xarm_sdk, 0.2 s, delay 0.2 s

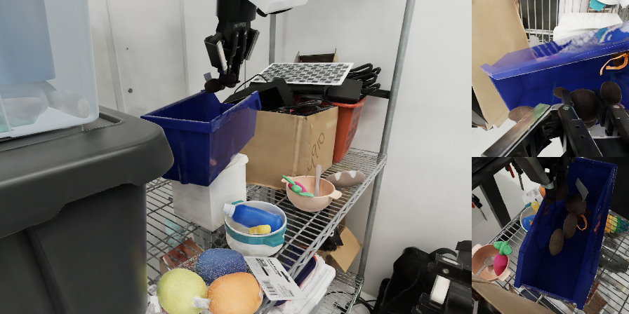R 771 -79 325, 29 -14 -95, -11 98 -18, 28. Camera 350 344 380, 65 -67 -36, -73 -69 -1
arm.set_servo_cartesian([770.6, -78.8, 324.8, -169.5, 15.9, -170.7])
arm.set_gripper_position(267)

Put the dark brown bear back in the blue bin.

arm.set_servo_cartesian([810.5, -71.8, 308.2, -167.6, 15.5, -172.0])
arm.set_gripper_position(0)
